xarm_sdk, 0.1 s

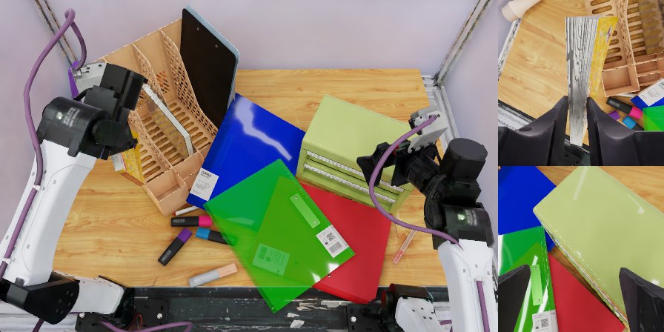R 284 -253 269, 86 42 -31, 40 -91 -12, 91. L 269 290 326, 59 38 -71, 44 -89 -11, 18. Camera -167 7 972, 51 1 -86, 2 -100 -1
right.set_servo_cartesian([284.3, -253.1, 269.2, -158.7, -70.7, 3.6])
right.set_gripper_position(850)
left.set_servo_cartesian([269.3, 289.8, 325.7, -171.0, -44.1, 20.1])
left.set_gripper_position(171)

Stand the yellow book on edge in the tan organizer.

right.set_servo_cartesian([284.3, -253.1, 269.3, -158.8, -70.8, 3.7])
left.set_servo_cartesian([283.6, 278.5, 347.3, -179.1, -48.8, 25.3])
left.set_gripper_position(0)
